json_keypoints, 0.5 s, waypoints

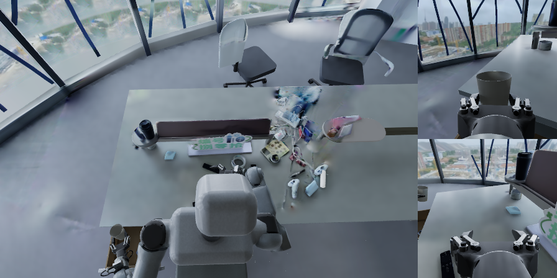R 372 -1 451, 21 84 -50, 97 -25 0, 89. L 53 557 327, 83 40 -40, 42 -91 -4, 66. Camera -82 6 1701, 49 -1 -87, -2 -100 0
{"right": {"points": [346.8, -101.6, 510.5, 319.3, 12.7, 451.0, 425.3, -14.1, 450.9]}, "left": {"points": [-46.6, 509.0, 375.3, 70.4, 517.7, 325.5, 34.6, 595.5, 328.8]}}

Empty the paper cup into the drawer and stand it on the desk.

{"right": {"points": [347.5, -101.4, 510.9, 320.3, 12.9, 451.3, 426.0, -14.0, 451.1]}, "left": {"points": [16.5, 496.7, 357.0, 138.4, 509.1, 326.6, 106.1, 580.7, 327.6]}}
